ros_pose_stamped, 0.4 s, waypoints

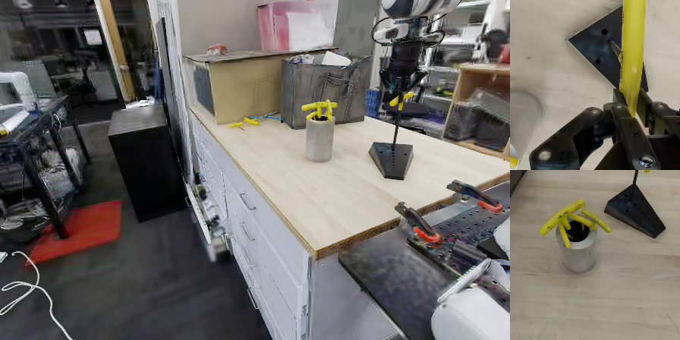R 480 -170 229, -1 -1 -100, -97 -26 1, 17. Camera -100 568 448, 82 -33 -47, -40 -91 -7
pose: {position: {x: 0.4800, y: -0.1700, z: 0.2286}, orientation: {x: 0.794, y: -0.608, z: 0.000, w: 0.006}}
gripper: {position: 0.0172}

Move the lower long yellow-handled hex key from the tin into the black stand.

pose: {position: {x: 0.4792, y: -0.1696, z: 0.2200}, orientation: {x: 0.794, y: -0.608, z: -0.001, w: 0.007}}
gripper: {position: 0.0000}
